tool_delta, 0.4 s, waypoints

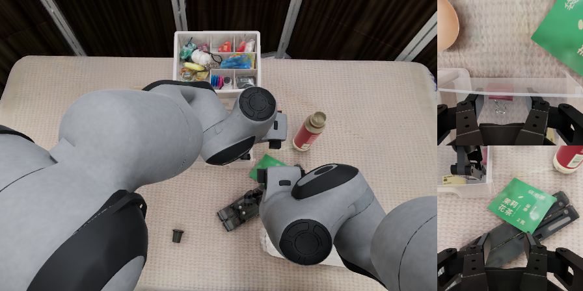R 115 742 168, 0 91 42, 100 0 0, 40. L 62 809 335, -1 98 18, -6 18 -98, 50. Camera 839, -1 93 37, 100 1 0

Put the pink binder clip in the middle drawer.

R500500500500500500501 L501500499500501501499
